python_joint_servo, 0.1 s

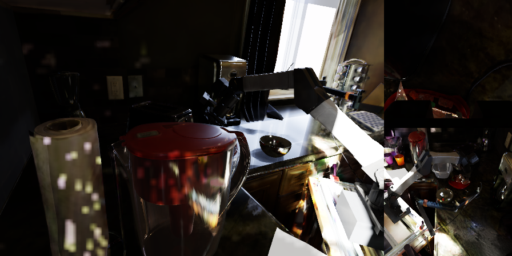R joints -25 146 133 -49 -19 -31, 535 -207 45, 55 11 -83, 20 -98 0, 14. Camera 341 606 398, 32 -88 -36, -93 -35 4
arm.servo_j([-0.430, 2.543, 2.320, -0.851, -0.337, -0.541])
arm.gripper.move(0.014)

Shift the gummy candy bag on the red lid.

arm.servo_j([-0.430, 2.433, 2.326, -0.861, -0.344, -0.547])
arm.gripper.move(0.015)
